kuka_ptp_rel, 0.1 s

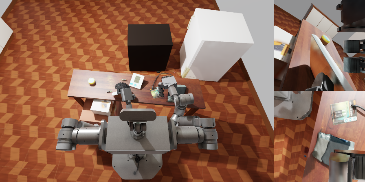R joints -73 113 -147 143 125 114 -4, 396 -231 219, -25 0 -97, -85 47 22, 122, tips -60 -29 152, -101 -167 147, -77 -189 143, -6 -90 64. L joints -90 -113 -51 52 -41 72 -76, 444 150 109, 28 58 -76, 67 45 59, 32, tips -57 88 123, -60 124 119, -37 150 126, -11 105 32. Camera -151 7 1247, 46 -1 -89, -1 -100 0

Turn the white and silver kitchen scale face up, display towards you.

R: GRIP(124.0)
L: PTP_REL {A1 -0.24, A2 -0.32, A3 -0.47, A4 0.09, A5 -0.28, A6 -0.58, A7 1.06}
L: GRIP(34.5)
